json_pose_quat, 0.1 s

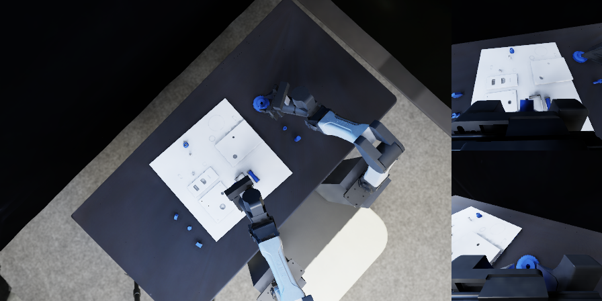R 482 -216 44, 82 36 -45, 38 -92 -3, 50. L 341 89 91, 67 -17 -72, -24 -97 0, 29. Camera 402 99 1428, 5 -6 -100, -75 -66 0
{"right": {"position": [0.482, -0.216, 0.044], "rotation": [0.116, -0.838, -0.159, -0.509], "gripper": 0.050}, "left": {"position": [0.341, 0.089, 0.091], "rotation": [0.045, 0.921, -0.115, 0.369], "gripper": 0.029}}

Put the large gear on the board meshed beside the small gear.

{"right": {"position": [0.477, -0.224, 0.048], "rotation": [0.114, -0.825, -0.174, -0.525]}, "left": {"position": [0.341, 0.060, 0.075], "rotation": [0.014, 0.922, -0.052, 0.384], "gripper": 0.019}}
